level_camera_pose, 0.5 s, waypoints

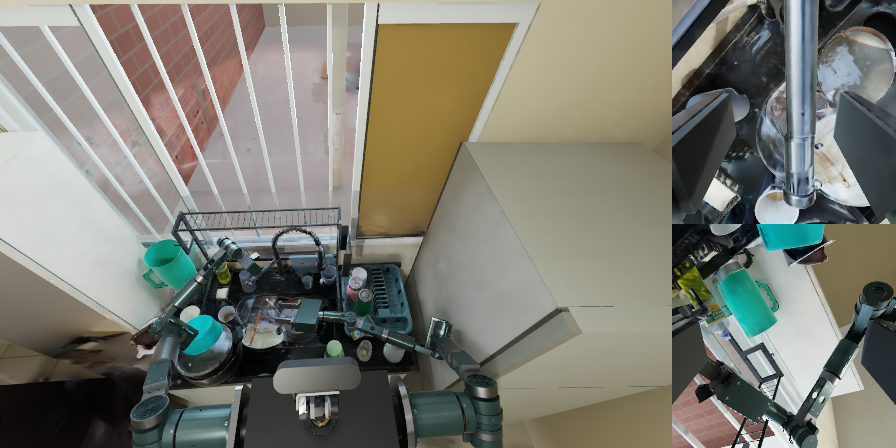R -213 1100 459, -99 7 10, -12 -48 -87, 80. L -363 1105 670, 18 97 18, 73 -1 -68, 50. Camera 1544, 1 76 65, 100 -1 0
R447775365401507510488452413080 L409776418518597518573499432050

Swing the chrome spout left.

L409776418518597518573500432050
